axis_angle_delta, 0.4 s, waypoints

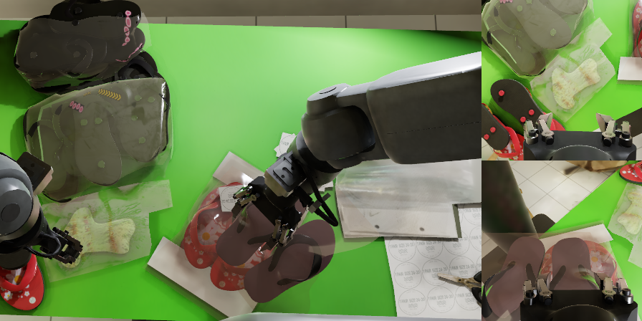R 237 -3 121, -36 34 -87, 70 72 -1, 65. L 210 296 165, -3 2 -100, -47 -88 0, 71. Camera 120 7 1086, 24 1 -97, 3 -100 0

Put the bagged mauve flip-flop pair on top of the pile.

right position: 0.9 5.3 -0.6; rotation: 0.06 -0.03 1.00 7.9; gripper: 2.5
left position: 0.0 0.0 0.0; rotation: 0.52 -0.27 -0.81 0.1; gripper: 7.2
